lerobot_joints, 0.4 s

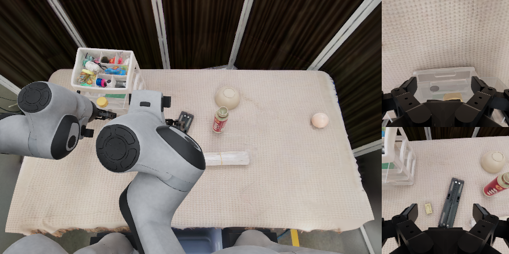R joints 2 -25 42 -148 -12 149 14, 390 53 282, 50 -5 -87, -10 -99 0, 85. L joints -37 -9 46 -155 21 166 135, 472 297 161, 31 2 -95, 14 99 6, 85. Camera 144 -36 845, 37 0 -93, -2 -100 -1
{"right_j1.pos": 1.6, "right_j2.pos": -24.8, "right_j3.pos": 42.2, "right_j4.pos": -148.4, "right_j5.pos": -12.1, "right_j6.pos": 149.0, "right_j7.pos": 14.2, "right_grip.pos": 100, "left_j1.pos": -36.7, "left_j2.pos": -9.3, "left_j3.pos": 46.5, "left_j4.pos": -155.4, "left_j5.pos": 20.6, "left_j6.pos": 166.3, "left_j7.pos": 134.6, "left_grip.pos": 100}

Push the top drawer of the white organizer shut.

{"right_j1.pos": 1.6, "right_j2.pos": -24.8, "right_j3.pos": 42.2, "right_j4.pos": -148.4, "right_j5.pos": -12.1, "right_j6.pos": 149.0, "right_j7.pos": 14.2, "right_grip.pos": 100, "left_j1.pos": -32.8, "left_j2.pos": 5.7, "left_j3.pos": 38.6, "left_j4.pos": -151.2, "left_j5.pos": 8.7, "left_j6.pos": 184.7, "left_j7.pos": 139.3, "left_grip.pos": 100}
